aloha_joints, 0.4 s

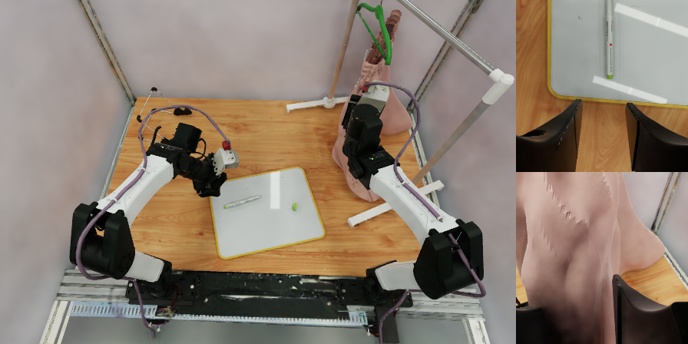R joints 21 78 61 11 37 4, 429 -250 317, 95 -29 -8, -29 -96 1, 30. L joints -16 81 61 -47 31 49, 271 160 142, 19 -58 -79, -95 -32 1, 39. Camera -184 13 963, 53 2 -85, 3 -100 -1
[-0.284, 1.421, 1.066, -0.817, 0.533, 0.859, 0.44, 0.360, 1.359, 1.056, 0.190, 0.654, 0.063, 0.34]

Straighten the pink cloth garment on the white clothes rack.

[-0.284, 1.421, 1.066, -0.817, 0.533, 0.859, 0.45, 0.361, 1.359, 1.058, 0.183, 0.655, 0.065, 1.00]
